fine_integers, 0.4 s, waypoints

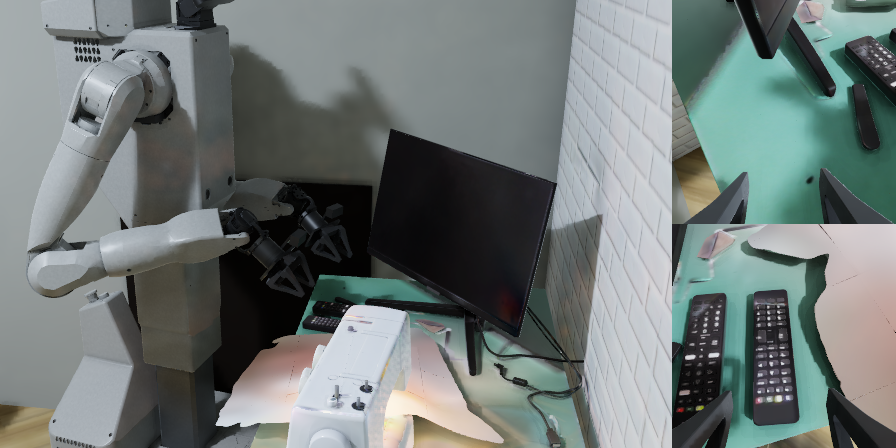R 411 -116 104, 78 -2 -62, -6 -100 -5, 58. L 411 154 79, 79 -30 -53, -38 -92 -4, 44. Camera 1042 -1661 871, -32 88 -34, 94 34 0
41062,-11626,10438,-28097,1116,-13606,5769,41093,15432,7894,25671,-5337,14261,4351

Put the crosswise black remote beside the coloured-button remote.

done
